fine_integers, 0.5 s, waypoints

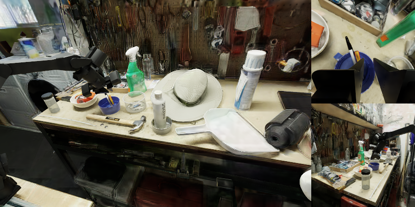R 468 -189 102, 60 -2 -80, 37 -88 30, 18. Camera -101 -617 452, 79 26 -56, 27 -96 -8
46836,-18907,10160,27421,6907,9104,1828

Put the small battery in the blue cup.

46778,-19447,11121,27604,6296,9073,1956
